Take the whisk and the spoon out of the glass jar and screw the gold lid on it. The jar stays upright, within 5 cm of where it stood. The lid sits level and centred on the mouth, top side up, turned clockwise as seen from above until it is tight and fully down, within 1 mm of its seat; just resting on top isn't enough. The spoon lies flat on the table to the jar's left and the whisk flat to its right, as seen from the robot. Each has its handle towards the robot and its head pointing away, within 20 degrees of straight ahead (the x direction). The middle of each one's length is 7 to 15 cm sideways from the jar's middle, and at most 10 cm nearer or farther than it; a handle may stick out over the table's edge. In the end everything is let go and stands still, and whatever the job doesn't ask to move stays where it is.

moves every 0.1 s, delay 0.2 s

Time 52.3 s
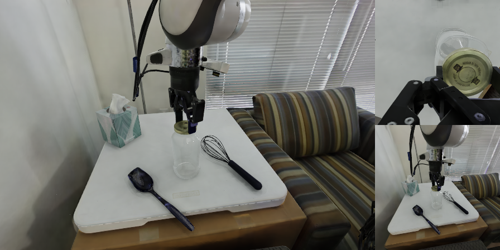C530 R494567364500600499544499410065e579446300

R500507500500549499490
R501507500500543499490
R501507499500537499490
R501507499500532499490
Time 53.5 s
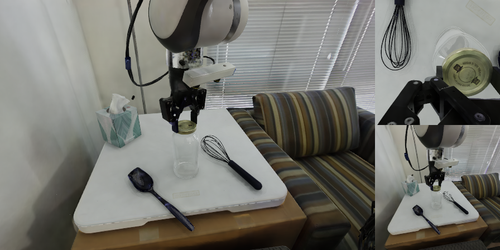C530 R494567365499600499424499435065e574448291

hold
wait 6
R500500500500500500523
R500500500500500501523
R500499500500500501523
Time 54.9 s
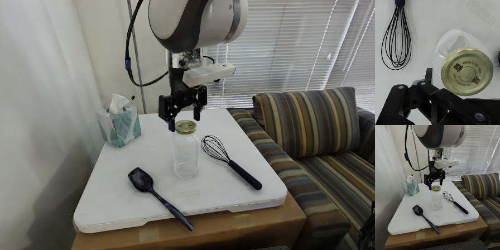C530 R494566365499600499424499435087e574448291

R501457500
R502454499
R501456499
R501476499
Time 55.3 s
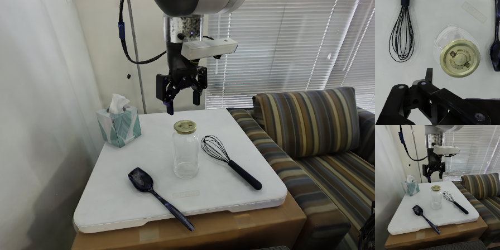C530 R494551365499600499424498435087e578443290

R501495499
R500505500
R498501501
R499498500
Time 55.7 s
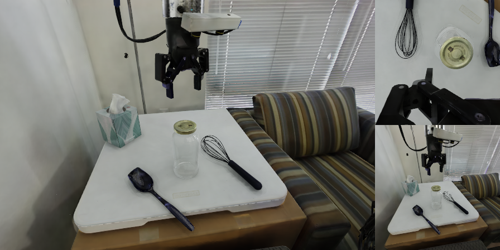C530 R495543365500600498424499435087e581439289

hold
hold
hold
hold
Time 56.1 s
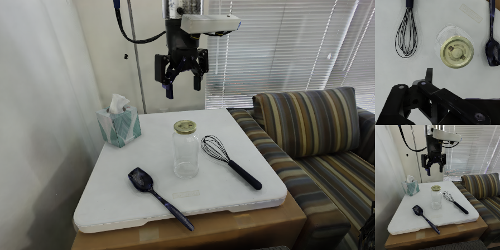C530 R494543365500600499424499435087e580439289

hold
hold
hold
hold
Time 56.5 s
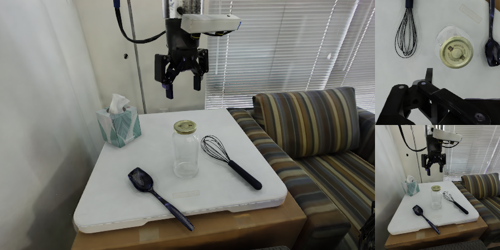C530 R494543365499600499424499435087e581439289

hold
hold
hold
hold
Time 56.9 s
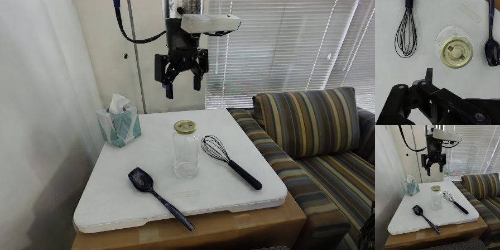C530 R494543365499600499424498435087e581439289

hold
hold
hold
hold
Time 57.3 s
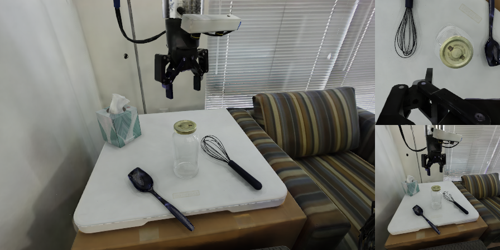C530 R494543365499600499424498435087e581439289

done
